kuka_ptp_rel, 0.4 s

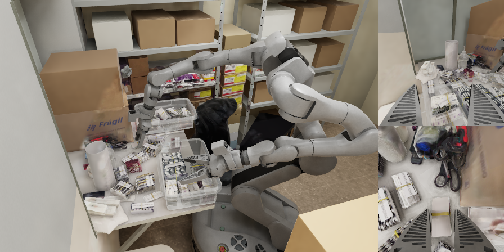R joints 27 -19 -90 -54 93 -60 -16, 669 -89 32, 31 10 -95, 47 -88 7, 58. L joints 127 -4 -8 -163 -5 17 -5, 342 270 198, 93 3 -36, 3 -100 0, 119. Camera 219 1010 932, 11 -82 -56, -99 -14 0

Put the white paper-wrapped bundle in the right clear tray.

R: PTP_REL {A1 -0.33, A2 0.32, A3 -0.29, A4 0.55, A5 -0.46, A6 0.49, A7 0.52}
R: GRIP(59.5)
L: GRIP(118.8)
